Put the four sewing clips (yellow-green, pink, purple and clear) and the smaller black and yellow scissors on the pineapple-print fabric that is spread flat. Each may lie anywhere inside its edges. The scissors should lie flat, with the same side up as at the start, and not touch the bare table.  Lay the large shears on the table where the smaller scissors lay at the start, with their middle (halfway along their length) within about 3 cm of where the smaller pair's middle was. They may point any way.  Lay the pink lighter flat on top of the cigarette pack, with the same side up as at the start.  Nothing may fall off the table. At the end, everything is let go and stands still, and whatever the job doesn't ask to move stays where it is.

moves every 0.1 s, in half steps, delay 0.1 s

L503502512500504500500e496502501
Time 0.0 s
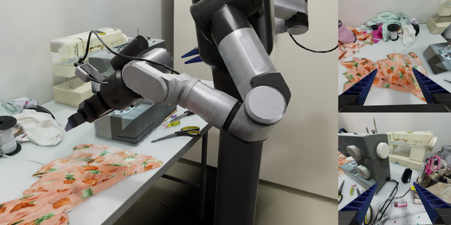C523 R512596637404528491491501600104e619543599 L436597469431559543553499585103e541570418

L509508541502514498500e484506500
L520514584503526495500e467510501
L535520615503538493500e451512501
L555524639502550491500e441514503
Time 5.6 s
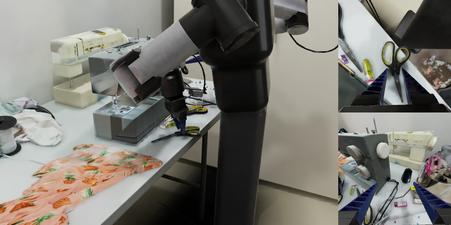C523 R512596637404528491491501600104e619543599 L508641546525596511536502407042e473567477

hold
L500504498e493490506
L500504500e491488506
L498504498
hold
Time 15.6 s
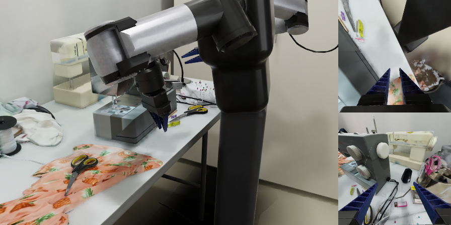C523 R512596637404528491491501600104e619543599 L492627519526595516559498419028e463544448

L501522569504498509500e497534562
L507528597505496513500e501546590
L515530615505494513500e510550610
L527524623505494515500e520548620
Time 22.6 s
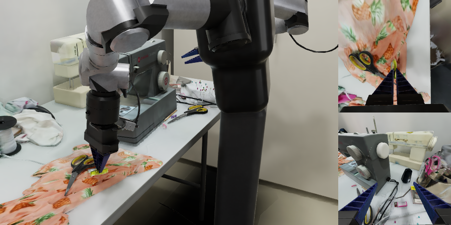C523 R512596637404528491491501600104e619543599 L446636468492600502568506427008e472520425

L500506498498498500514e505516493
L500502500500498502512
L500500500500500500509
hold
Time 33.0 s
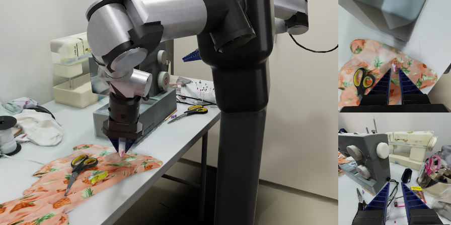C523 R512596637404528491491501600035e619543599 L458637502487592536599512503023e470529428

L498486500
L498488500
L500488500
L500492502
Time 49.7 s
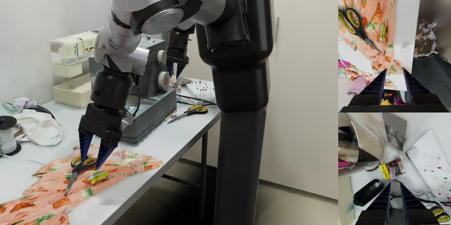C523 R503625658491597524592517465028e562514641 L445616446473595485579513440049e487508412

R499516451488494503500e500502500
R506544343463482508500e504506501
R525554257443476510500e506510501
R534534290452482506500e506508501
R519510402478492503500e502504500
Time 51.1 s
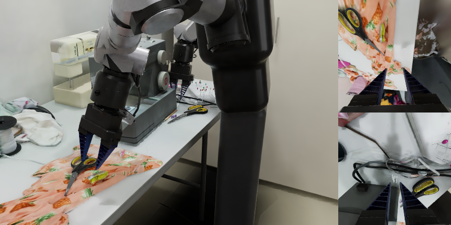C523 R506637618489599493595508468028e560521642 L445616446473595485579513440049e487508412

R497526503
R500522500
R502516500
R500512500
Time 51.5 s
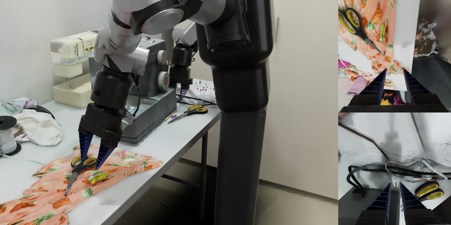C523 R505641618490599493595507468028e558524642 L445616446473595485579513440049e487508412

R500508500500502500472
R500504500500502500472
R500502500500500500485
R500502500500500500485
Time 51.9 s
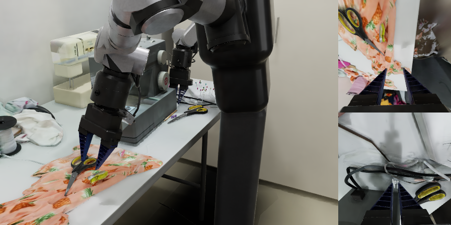C523 R505642619490599493594507468015e558524642 L445616446473595485579513440049e487508412

R500502500500500500485
R517468484499504504490
R534436470500506508490
R552428450496506511490
R560436438495506515490
R544466458496502509490
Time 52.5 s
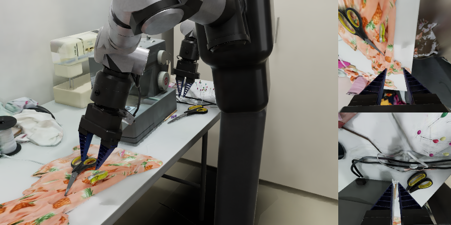C523 R512631613482598494592514462015e565514641 L445616446473595485579513440049e487508412

R520490479
hold
hold
hold
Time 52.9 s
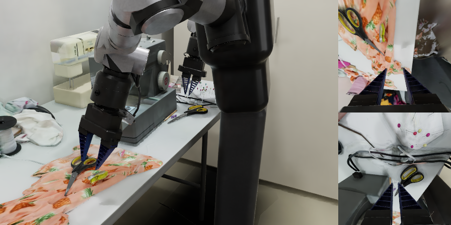C523 R516628609480598492591516462015e568509640 L445616446473595485579513440049e487508412

R498502490e497508503
R489510459494496499490e487526507
R480518416486488501490e476552511
R468520384482484504490e463570510
R462518357479482507490e450586507
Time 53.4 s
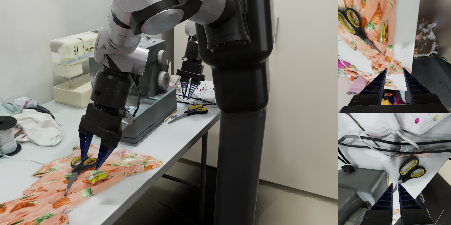C523 R513631598480597485593514466015e565516641 L445616446473595485579513440049e487508412

R462510334477478509490e440596499
R464498326476476511490e432598490
R467484323476476511490e428594479
R475474331478478513490e428588469
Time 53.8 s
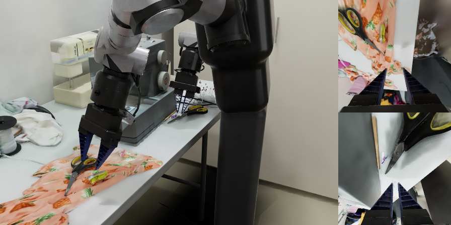C523 R506633564478592467596515478015e553535640 L445616446473595485579513440049e487508412

R482466344480480513490e433576464
R492464369482484510490e443562463
R493468401486488509490e456544469
R497480441493492506490e473526479
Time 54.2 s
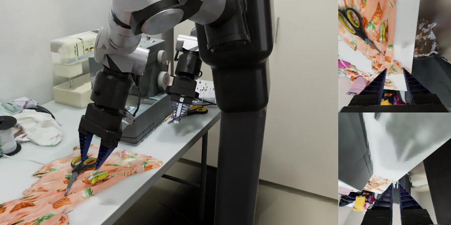C523 R502627537476585453597521487015e541549634 L445616446473595485579513440049e487508412

R499490476e488510490
R499496494
hold
hold
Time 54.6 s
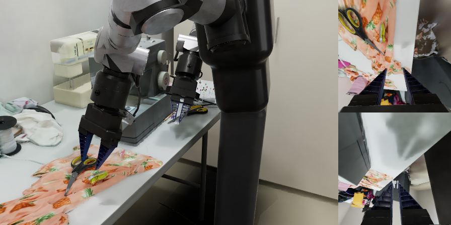C523 R502625530475583449597522489015e537553631 L445616446473595485579513440049e487508412

hold
R491502496498502500490e495502497
R473510488500506498490e481514486
R449520474499512496490e458526468
R425524457499518496490e440534450
R410526444501522496490e428538432
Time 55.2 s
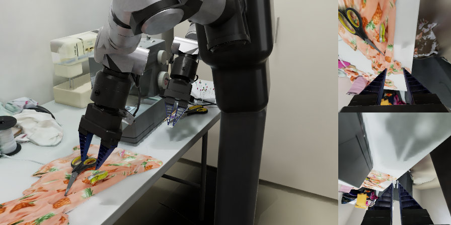C523 R495627525474582450596520483015e531556626 L445616446473595485579513440049e487508412

R405522429501524494490e420534417
R402516417499526494490e420526405
R409510411499526494490e424518398
R423504408499524494490e434510396
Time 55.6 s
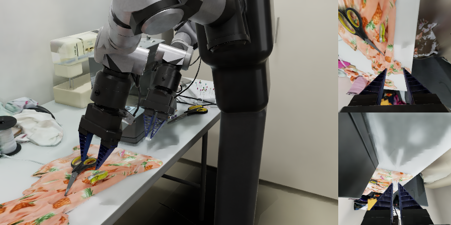C523 R477631509470583454593515466015e516563609 L445616446473595485579513440049e487508412

R438498413499522494490e445504399
R453494424499520496490e460498412
R467494444500516498490e473496432
R483498467502508498490e485496458
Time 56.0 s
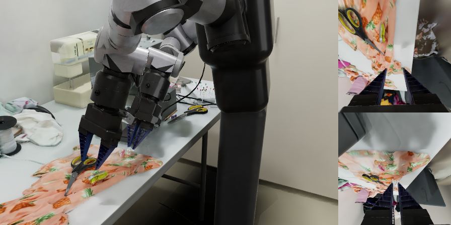C523 R466630492466584457587510452015e506564590 L445616446473595485579513440049e487508412

R492502490e494498483
R494502501
R497502503
hold
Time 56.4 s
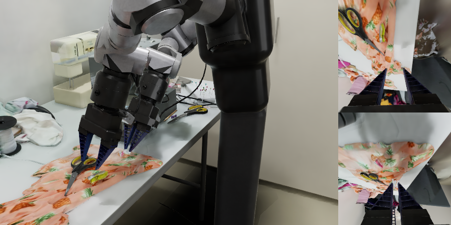C523 R464630489466584459586510450015e504563586 L445616446473595485579513440049e487508412

hold
R498512502498500498490
R498524500497500497490
R501526504499500494490
R502526502
R500528500498500498490
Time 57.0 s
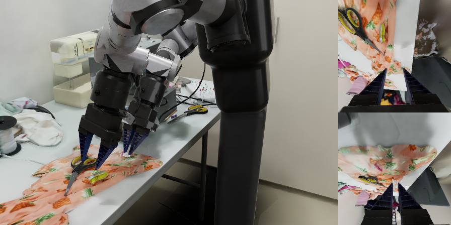C523 R464633489468584457586507450015e505564586 L445616446473595485579513440049e487508412

R502524502
R503516503
R502510500e496496499
R502508500500500498514e496494499
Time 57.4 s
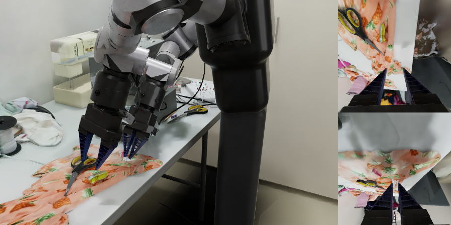C523 R464637489468584456586506450015e506566586 L445616446473595485579513440049e487508412

R500504500500500500512
R500502500500500500510
hold
hold
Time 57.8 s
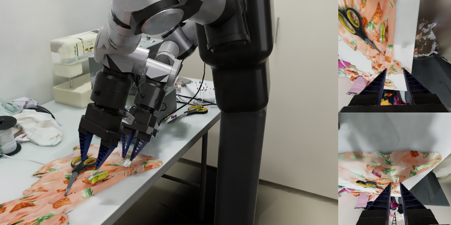C523 R464637489468584456586506450026e505565586 L445616446473595485579513440049e487508412

hold
R502486500
R500468500
R521450520496496509521
R542446542493492516521
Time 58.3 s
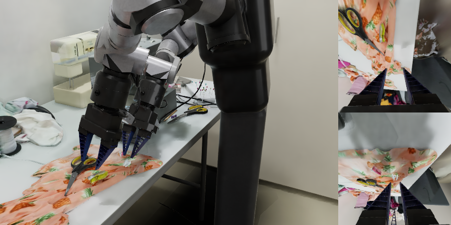C523 R465633490468584456586507450031e505564588 L445616446473595485579513440049e487508412

R562450550493488516512
R563448546491488516500
R564448547489490515500
R562448548491490514500
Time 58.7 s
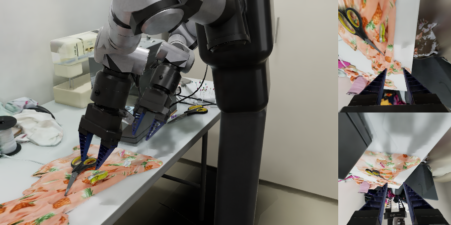C523 R475623500461577449588516456047e512563604 L445616446473595485579513440049e487508412

R539468526494494510500
R517490504
R504500499
hold
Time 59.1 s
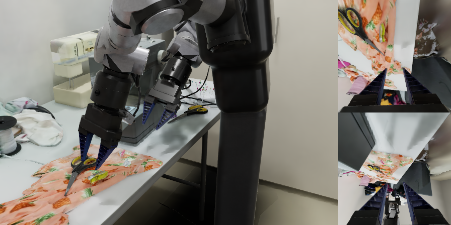C523 R481617504458573445589519458047e518562612 L445616446473595485579513440049e487508412

hold
R503502505500500498500e503498503
R506510517500502492500e515502513
R511522532499504488500e534508525
R515528548496506482500e555510537
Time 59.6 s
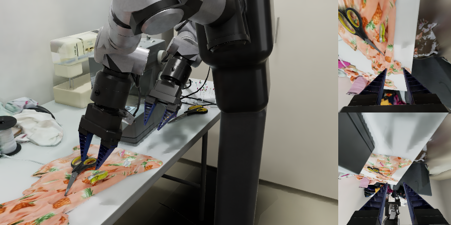C523 R482619507461574445589516458047e521562615 L445616446473595485579513440049e487508412

R524538564495508479500e573508545
R527540578493514477500e589504550
R536540590492516475500e601496551
R540538600491516475500e612484551
